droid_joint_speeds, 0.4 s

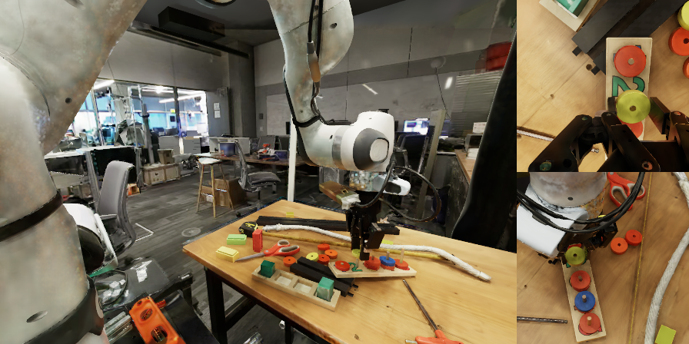R joints -11 36 5 -112 -5 144 31, 592 -67 69, -8 1 -100, 57 82 -4, 36. Camera 62 -303 398, 63 75 -21, 76 -65 -3

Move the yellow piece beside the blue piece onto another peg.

[0.00, 0.00, 0.00, -0.01, 0.00, 0.00, 0.00, 1.00]
